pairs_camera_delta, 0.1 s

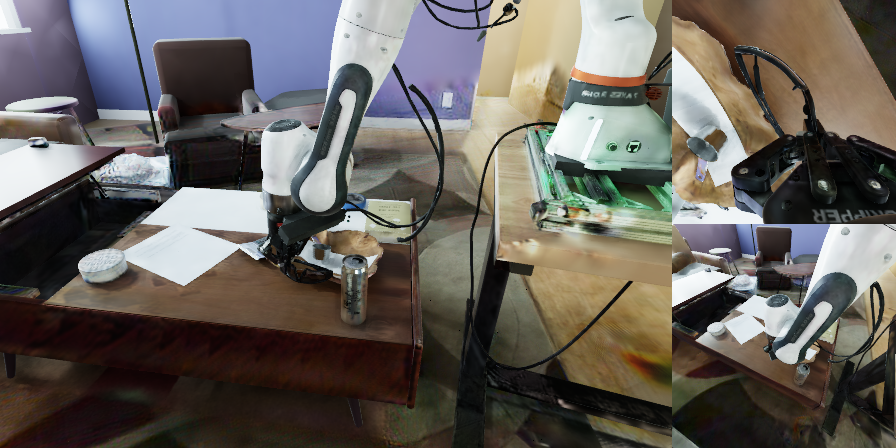R -118 102 928, -6 83 55, -77 31 -55, 6. Camera 621, 0 -87 -48

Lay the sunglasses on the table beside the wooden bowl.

position x=-10 y=+38 z=+19 rotation rx=-0.7 ry=+0.9 rz=-0.4 grip=-6
